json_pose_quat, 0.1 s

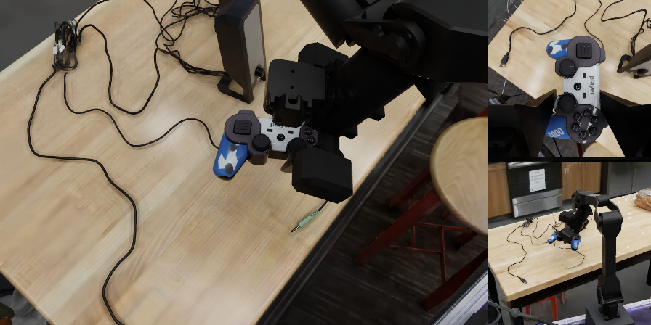R 382 32 123, 29 31 -90, 69 -72 -2, 57. Camera 224 247 580, 35 -30 -89, -65 -76 0
{"arm": {"position": [0.382, 0.032, 0.123], "rotation": [0.093, -0.906, -0.361, -0.199], "gripper": 0.057}}

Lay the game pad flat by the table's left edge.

{"arm": {"position": [0.417, 0.058, 0.120], "rotation": [0.080, -0.918, -0.336, -0.193], "gripper": 0.018}}
